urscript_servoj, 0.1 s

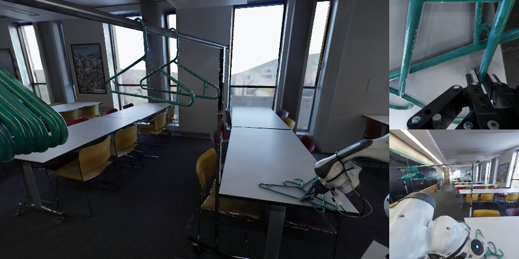R joints 92 -47 -136 -131 7 177 -84, 477 -319 18, 49 18 -85, -35 94 0, 13. Camera 48 703 732, 80 -53 -30, -55 -83 -1
servoj([1.6131, -0.8267, -2.3741, -2.2858, 0.1156, 3.0861, -1.4579])
rq_move(216)

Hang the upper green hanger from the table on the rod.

servoj([1.6089, -0.8178, -2.3686, -2.2944, 0.1207, 3.0888, -1.4512])
rq_move(255)
